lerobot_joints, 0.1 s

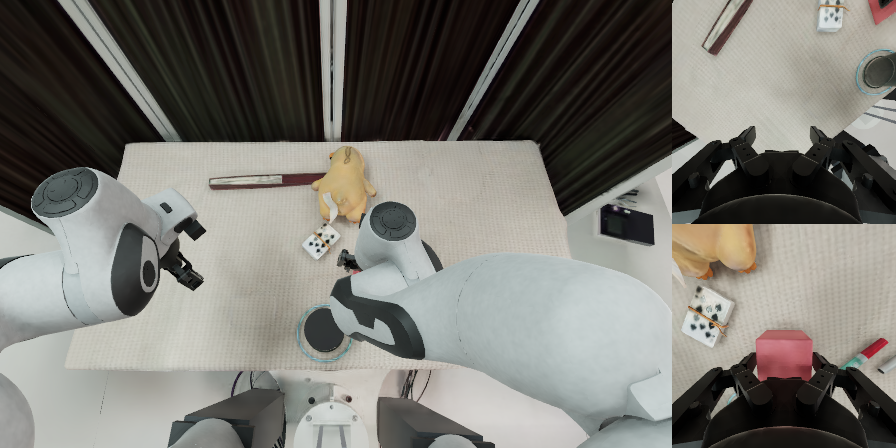R joints 18 14 6 -148 -2 161 -10, 399 -60 43, -1 1 -100, -16 -99 -1, 85. L joints 21 -20 -11 -160 -6 141 11, 360 317 173, 0 0 -100, -65 -76 0, 85. Camera 207 16 848, 36 1 -93, 6 -100 2
{"right_j1.pos": 18.4, "right_j2.pos": 13.6, "right_j3.pos": 6.2, "right_j4.pos": -148.0, "right_j5.pos": -1.9, "right_j6.pos": 161.4, "right_j7.pos": -9.5, "right_grip.pos": 100, "left_j1.pos": 21.1, "left_j2.pos": -19.9, "left_j3.pos": -11.2, "left_j4.pos": -160.4, "left_j5.pos": -6.4, "left_j6.pos": 140.7, "left_j7.pos": 11.2, "left_grip.pos": 100}

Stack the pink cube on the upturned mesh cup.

{"right_j1.pos": 19.6, "right_j2.pos": 14.1, "right_j3.pos": 4.8, "right_j4.pos": -147.6, "right_j5.pos": -4.3, "right_j6.pos": 161.6, "right_j7.pos": -7.5, "right_grip.pos": 53, "left_j1.pos": 21.1, "left_j2.pos": -19.9, "left_j3.pos": -11.2, "left_j4.pos": -160.4, "left_j5.pos": -6.4, "left_j6.pos": 140.7, "left_j7.pos": 11.2, "left_grip.pos": 100}
